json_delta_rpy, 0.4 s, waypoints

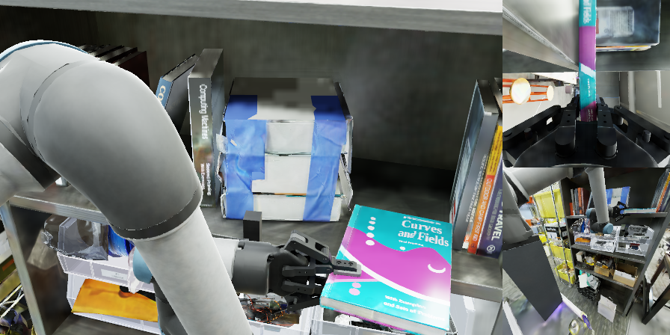R 568 -330 17, 22 -98 0, -2 0 100, 22. Camera 45 -403 460, 82 34 -47, 38 -92 0

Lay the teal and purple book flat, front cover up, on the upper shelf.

{"arm": {"position": {"x": 12.6, "y": 0.1, "z": -1.2}, "rotation": {"roll": 0.0, "pitch": 0.1, "yaw": -0.1}, "grip": 0.00}}
